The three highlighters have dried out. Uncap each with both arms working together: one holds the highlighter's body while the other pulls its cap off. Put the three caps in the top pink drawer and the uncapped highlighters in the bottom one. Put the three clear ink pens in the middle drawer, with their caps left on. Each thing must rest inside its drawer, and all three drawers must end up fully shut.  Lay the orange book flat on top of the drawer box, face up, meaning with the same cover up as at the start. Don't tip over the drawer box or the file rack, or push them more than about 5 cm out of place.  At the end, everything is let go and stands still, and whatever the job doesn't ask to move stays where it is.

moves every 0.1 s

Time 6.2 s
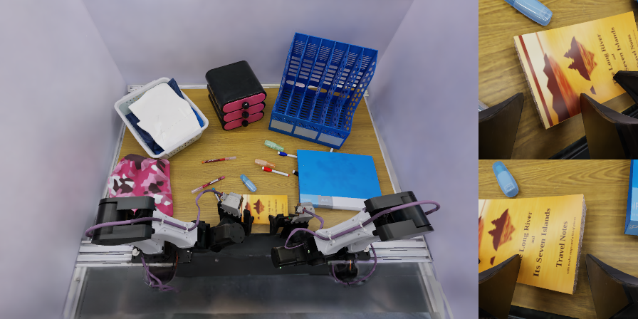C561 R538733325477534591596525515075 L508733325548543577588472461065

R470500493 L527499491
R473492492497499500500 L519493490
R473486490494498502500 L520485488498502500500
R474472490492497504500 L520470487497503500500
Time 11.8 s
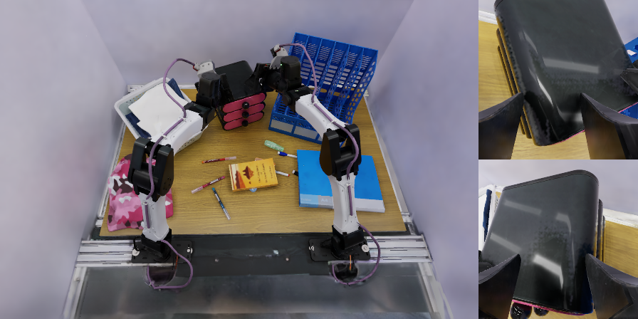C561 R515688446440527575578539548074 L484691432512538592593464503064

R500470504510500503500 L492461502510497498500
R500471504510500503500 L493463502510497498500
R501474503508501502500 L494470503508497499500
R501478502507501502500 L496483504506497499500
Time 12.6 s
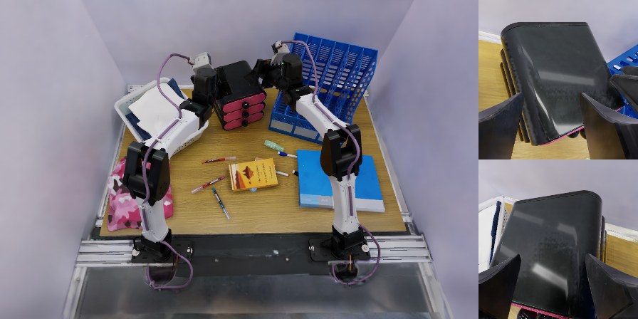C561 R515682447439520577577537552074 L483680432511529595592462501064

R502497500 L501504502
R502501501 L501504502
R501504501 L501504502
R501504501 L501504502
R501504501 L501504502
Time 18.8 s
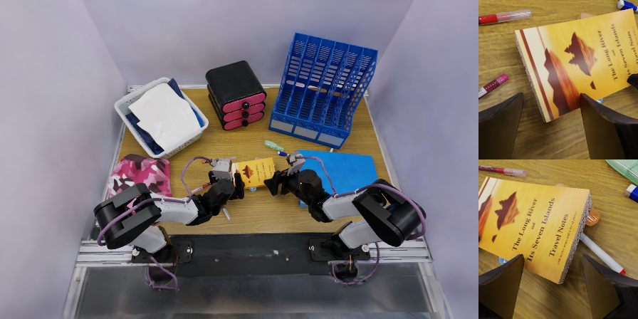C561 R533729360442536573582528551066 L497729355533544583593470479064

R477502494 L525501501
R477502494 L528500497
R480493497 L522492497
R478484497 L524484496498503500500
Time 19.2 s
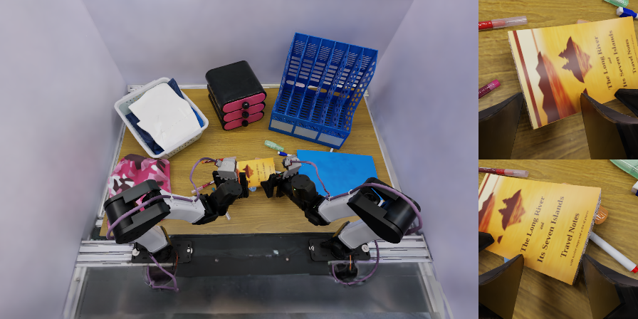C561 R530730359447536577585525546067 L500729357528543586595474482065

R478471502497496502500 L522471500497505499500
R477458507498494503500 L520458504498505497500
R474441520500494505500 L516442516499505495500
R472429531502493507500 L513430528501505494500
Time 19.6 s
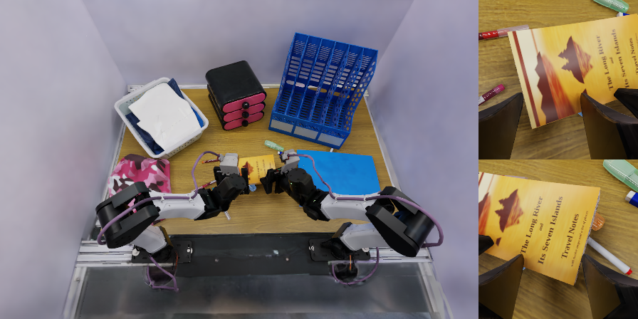C561 R529722362451540577587522543067 L500722359525546586596477484066

R471423539502492507500 L512423538501506494500
R470423538502490506500 L512422539502508495500
R470426535501488505500 L511424537501509496500
R469427532501487505500 L510425535501510496500
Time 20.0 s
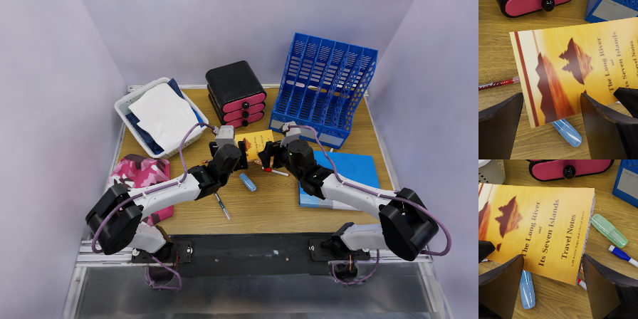C561 R527702377454537581588523541067 L498702374522543587596476488066

R468430532501486505500 L509426534501510497500
R467432532500486505500 L509427534501511497500
R469437535500486504500 L511433537502511497500
R470443537500486503500 L511439540502511497500
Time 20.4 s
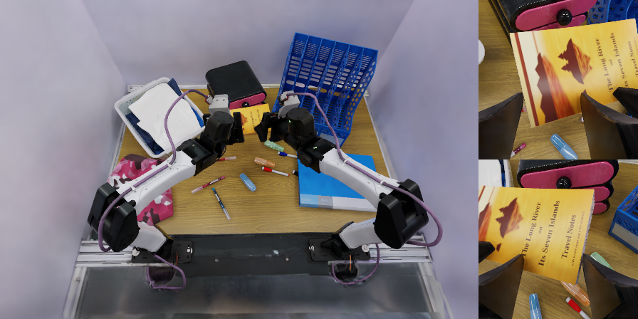C561 R523685390452534581588523542067 L494684386520542589597476489066

R470454536500486503500 L513451540502511497500
R470462535501486503500 L513459539502512497500
R471471535501486504500 L514467539502512497500
R470474536502485504500 L514471541503511497500
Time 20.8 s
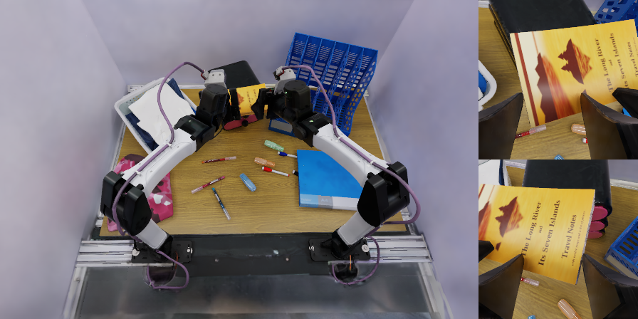C561 R520675406451534580587523543067 L491674402519541589597477490066

R471477539503486505500 L515475543504511497500
R470479540504486505500 L515477544505511497500
R470481540505486505500 L515479545506511497500
R470482541506486504500 L515480545506511497500
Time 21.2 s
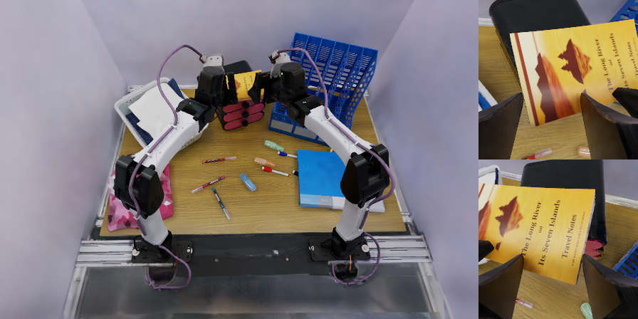C561 R517674422450534579586523545067 L488673417517541590597478491066

R470482541506486504500 L515480546507510497500
R471481541507486504500 L516479546507510497500
R472487537507486505500 L516484542507511497500
R473493533506486505500 L516490538507511497500
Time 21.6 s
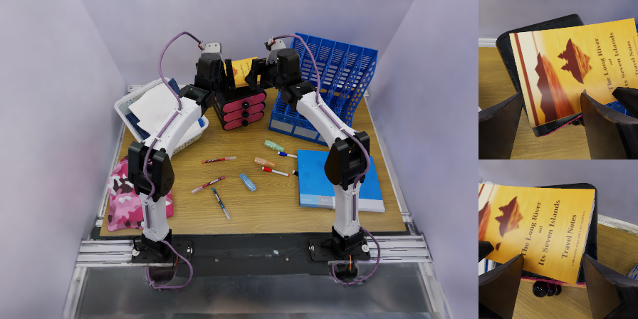C561 R515675439448531580585522548067 L486674433516538591597479492066

R476508518505487504500 L517505523506512496500
R479517506504487504500 L518514514506511496500
R481517496504488504500 L519514506507511496500
R482515495505489504500 L518512504507510496500
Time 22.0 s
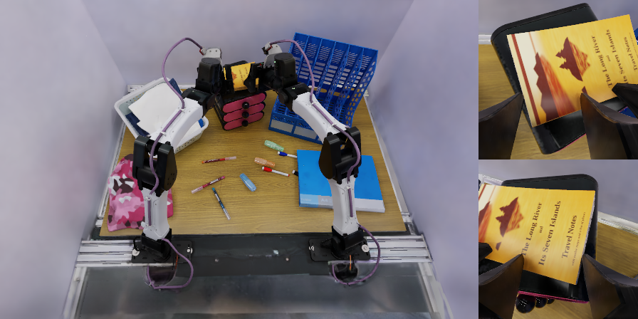C561 R514685443446532578584522549067 L485684437517540590597480491066

R485504497504491509500 L515501504507508491500
R489500497500492512500 L511495504506506486500
R489498495495493515500 L510494501502504482500
R489497493490495517500 L511493499499503479500
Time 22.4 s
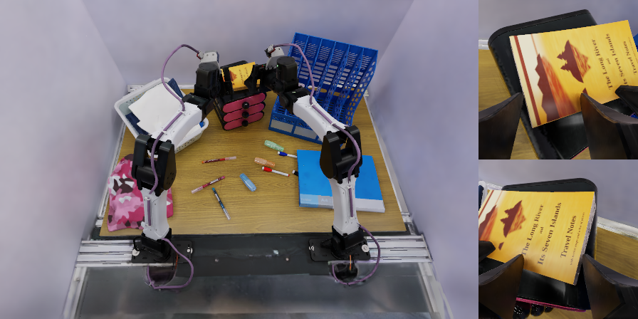C561 R514686445444527578582527550067 L485686439519534592596473491065

R495498494491495514500 L504492495497504483500
R502499495493494510500 L498491492498505488500
R505496496497493507500 L494488490500506492500
R509493497500494505500 L491481489503505495500
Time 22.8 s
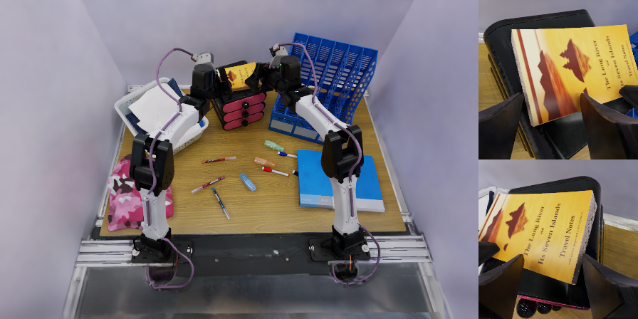C561 R515685444441526576579535550067 L484687438523534591592463490065

R510489496502495504500 L488477490505504497500
R514484497504496504500 L485472492506503498500
R512479499505497504500 L486472495507502499500
R510477499505498503500 L490472497507502499500
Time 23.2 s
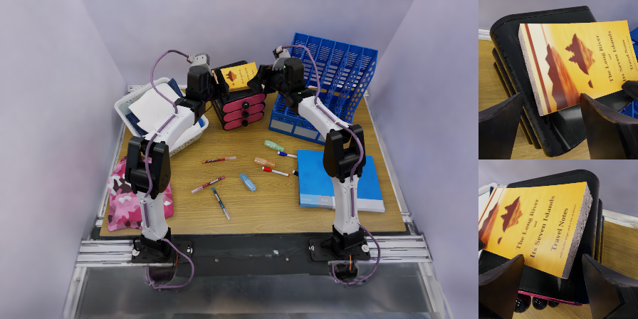C561 R517687444439525575577537551066 L481687436525534591592462489065

R506477498504498502500 L495474497506502499500
R503478497504498502500 L498476498506502499500
R502478497504498502500 L497477498505502500500
R502478496504498502500 L497477498505502500500
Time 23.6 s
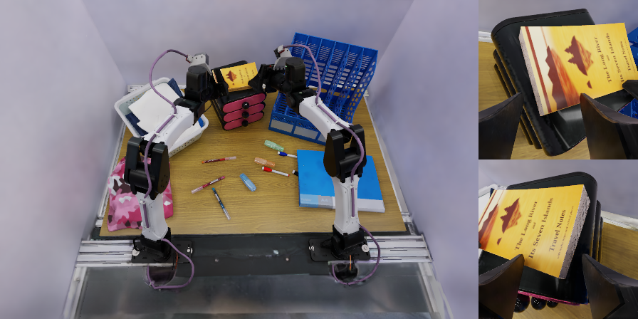C561 R518686444438524575577537552066 L481685436525533591592462488065

R503479497504498502500 L497478498505502500500
R503484498503499501500 L497483499504501500500
R503492500 L498490500
R501502501 L500498501
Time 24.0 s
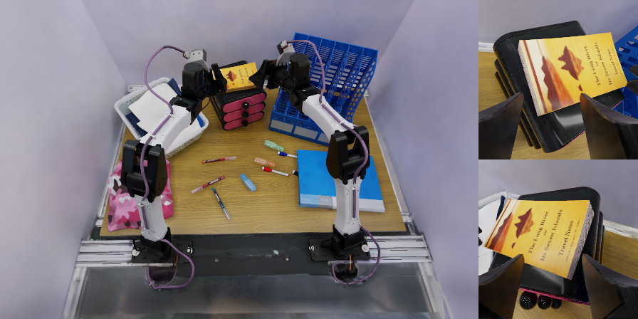C561 R518680443437520575576537554066 L480679435526528592591462485065

R500507502 L501503501
R499507501 L501504501
R499507501 L500504501
R499507501 L501504501
R499507501 L501504501
R500507501 L500503501
R499507501 L500503501
R500506501 L501503501
R500506501 L500503501
R500499496 L497495500
R501491490 L493487498499501500500
R501477476498501498500 L485486485500509504500
R503462462499502496500 L477486472500517508500
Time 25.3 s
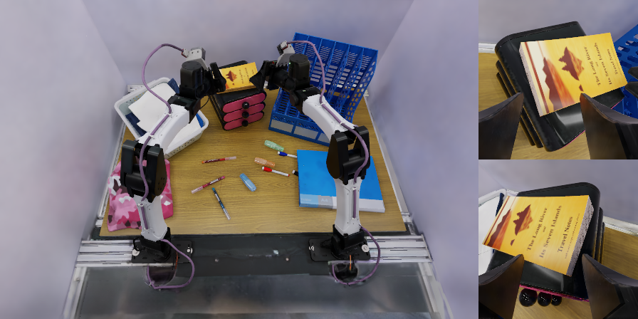C561 R519681442437523574576537553066 L478678435529529591591463483065

R501466442499507487500 L469498450501531514500
R495472429501510478500 L467508431502541518500
R492507430504512476493 L478524420502550521500
R494543441506513477493 L492536416501556523500
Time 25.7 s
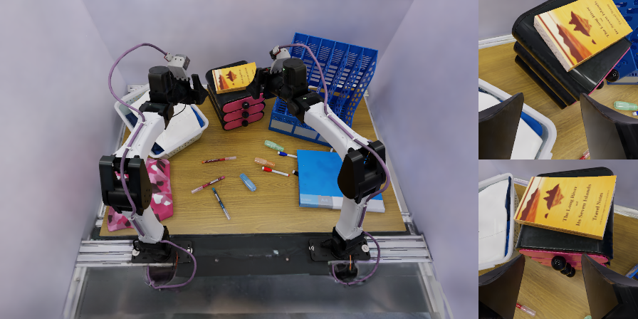C561 R514674420444530577583524551062 L464678420550533580587478455065

R504578458507514481488 L514551415500559523480
R508586473511515485492 L528562412499560523480
R506568489516514490490 L537570412498557521469
R499544500520512495495 L540570413498554519483
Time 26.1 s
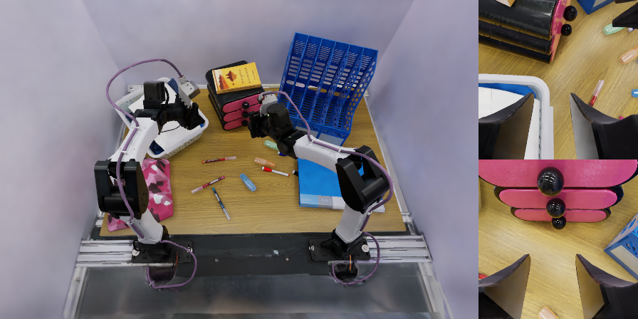C561 R516705407457543580589508544052 L467691403571546553562494422041

R487520522520509499500 L538574425498546515487
R484514536516508501500 L532581436498538512500
R489505537512506501500 L519581455496525507500
R490491534510505503500 L510577470495515503500
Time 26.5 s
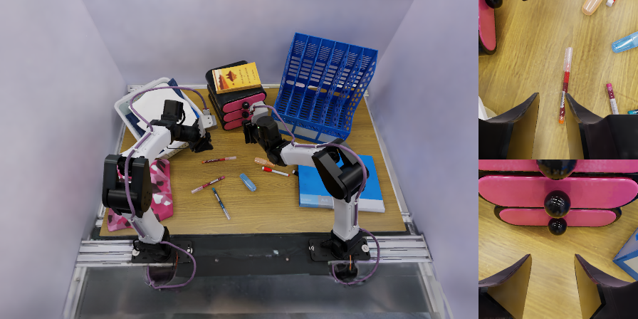C561 R511719412462536586591499540049 L476715385578558523527501404028

R493477524510503504500 L507555483497509500500
R495475517508503504500 L507535491499506498500
R498481512506503503500 L508517494500504497500
R500487509504503502500 L508509492499503497500
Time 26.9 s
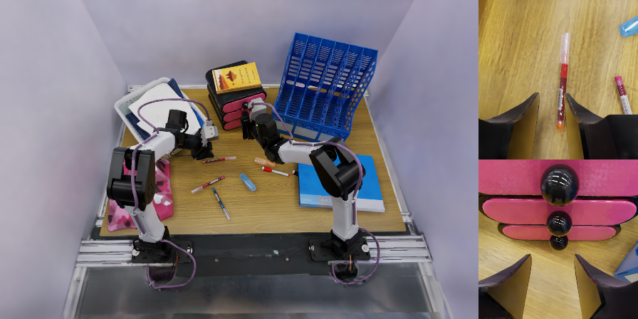C561 R510716415462531587592500540049 L476724385578559521524503403028

R500488508504503501500 L507509488497503497500
R500489508504502501500 L507509486495503497500
R500490507504502501500 L506509485494503498500
R500494505502501501500 L506509484494503498500
